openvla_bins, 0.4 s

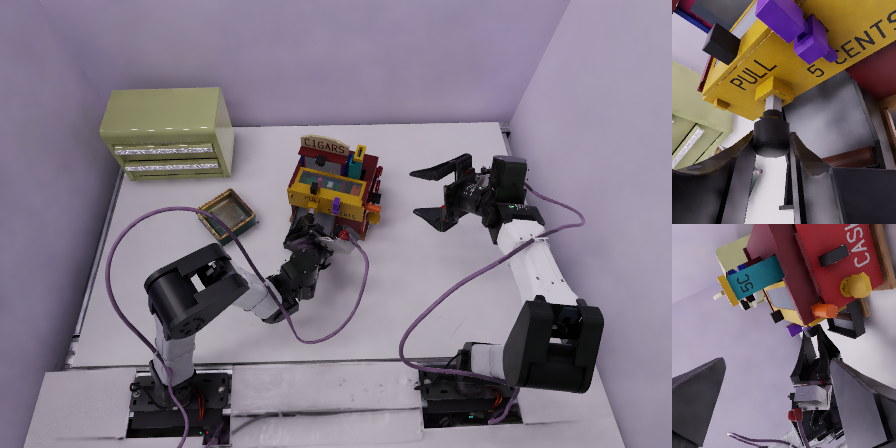R 179 -69 897, -61 -31 73, 18 85 50, 87. L -67 -2 989, 17 -80 58, 66 53 54, 27. Camera 958, 1 -51 -86

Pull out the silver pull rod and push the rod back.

128 128 128 128 128 128 255 128 129 127 129 128 129 0
